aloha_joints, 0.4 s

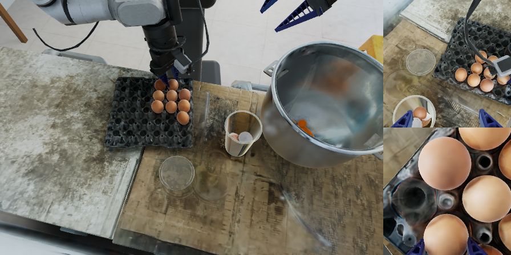R joints -61 -43 65 -126 -54 88 -42, 282 -46 78, 19 18 -96, 69 -72 0, 35. L joints -51 87 -7 -103 123 78 119, 391 181 432, 28 -71 -64, -93 -38 0, 58. Camera 820 17 783, -46 0 -89, 0 100 0
[-0.899, 1.510, -0.122, -1.793, 2.151, 1.362, 2.071, 0.56, -1.071, -0.742, 1.135, -2.191, -0.939, 1.530, -0.742, 0.34]

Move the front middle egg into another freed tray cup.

[-0.899, 1.510, -0.122, -1.793, 2.151, 1.362, 2.071, 0.57, -1.092, -0.749, 1.111, -2.212, -0.972, 1.554, -0.731, 0.29]
